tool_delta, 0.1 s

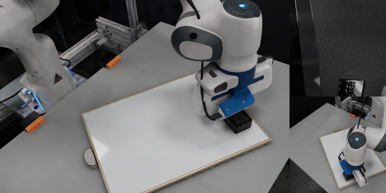R 144 618 560, -1 100 1, -91 0 -40, 48. Camera 664, -8 70 71, 99 12 0

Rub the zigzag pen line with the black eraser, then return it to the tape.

R498520471499500500488
